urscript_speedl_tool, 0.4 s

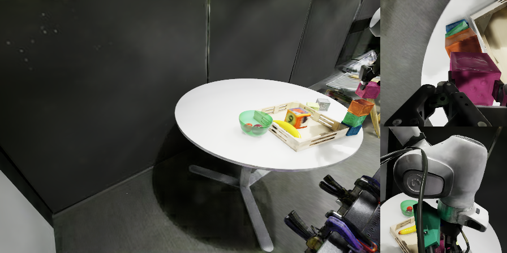R 729 320 714, 3 99 16, -98 0 20, 48. Camera 542, -2 56 83, 100 4 0

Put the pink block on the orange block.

speedl(in_tool([0.001, 0.000, -0.001, 0.00, 0.00, 0.00]), a=5)
rq_move(169)
